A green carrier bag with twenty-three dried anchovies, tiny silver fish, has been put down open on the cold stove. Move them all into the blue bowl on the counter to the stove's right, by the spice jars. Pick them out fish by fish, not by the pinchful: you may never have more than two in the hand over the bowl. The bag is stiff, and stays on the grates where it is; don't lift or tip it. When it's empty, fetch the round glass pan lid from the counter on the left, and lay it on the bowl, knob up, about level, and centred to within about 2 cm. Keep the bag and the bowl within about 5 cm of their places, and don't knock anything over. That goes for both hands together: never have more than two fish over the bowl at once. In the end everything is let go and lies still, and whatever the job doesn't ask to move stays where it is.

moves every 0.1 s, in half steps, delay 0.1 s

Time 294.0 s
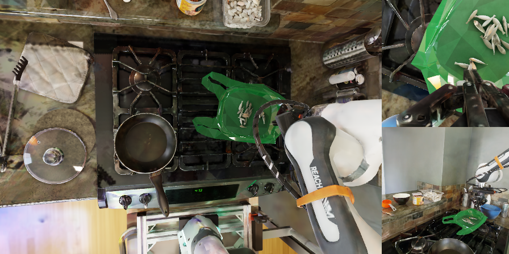C578 R606655252500600499459500591005e560542152

R557494491501490502495
R579492488501486502495
R595492487501482502495
R600498491499482503495
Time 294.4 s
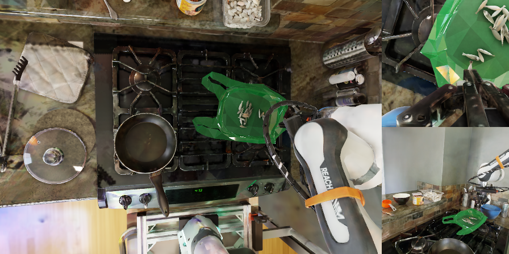C578 R613653250501600500456500590005e560542152

R600504495499482503495
R600508498499482503495
R599510501499482503495
R598512502499482503495
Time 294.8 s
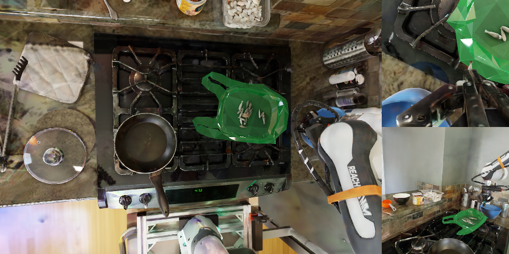C578 R628651246501600500450501587005e564543154

R599512504499482503495
R599512504501482504495
R599510504501482504495
R600510505502482506495
